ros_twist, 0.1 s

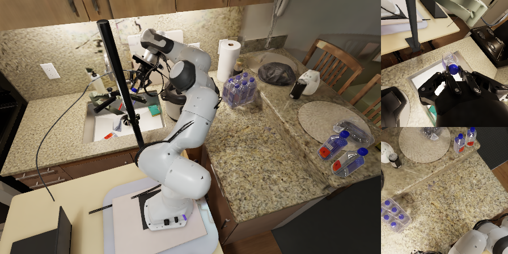R -72 630 131, -64 -36 -68, -72 59 37, 32. Camera -39 -301 827, 20 62 -76, 95 -31 0

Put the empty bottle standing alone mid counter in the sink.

twist: {linear: {x: -0.021, y: 0.070, z: -0.164}, angular: {x: 0.35, y: -0.08, z: 0.11}}
gripper: {position: 0.000}
